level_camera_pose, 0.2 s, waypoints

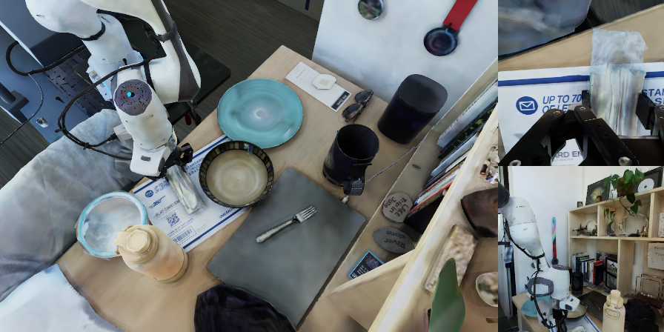R -213 808 387, 1 100 2, 84 -2 54, 48. Camera 826, 0 89 45, 100 1 0
R447702347501600502584498554048

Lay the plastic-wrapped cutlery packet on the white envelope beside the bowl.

R447703344500600501584500554009
